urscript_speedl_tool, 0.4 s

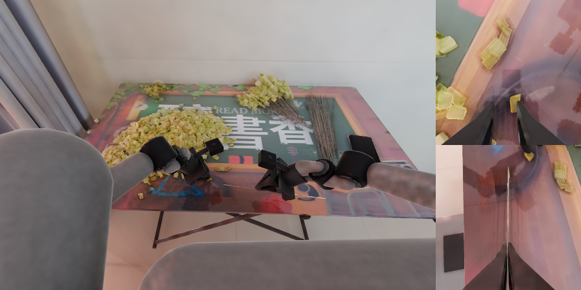R 123 538 343, -70 71 11, 15 0 99, 1. L -38 565 408, 44 87 24, 42 4 -90, 22. Base. Camera 586, 0 72 69, 100 0 0

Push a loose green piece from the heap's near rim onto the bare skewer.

speedl(in_tool([0.000, 0.000, 0.000, 0.00, 0.00, 0.00]), a=5) # right
rq_move(255) # right
speedl(in_tool([0.002, 0.003, 0.002, 0.00, 0.00, -0.01]), a=5) # left
rq_move(236) # left
set_base([0.000, 0.000, 0.000])
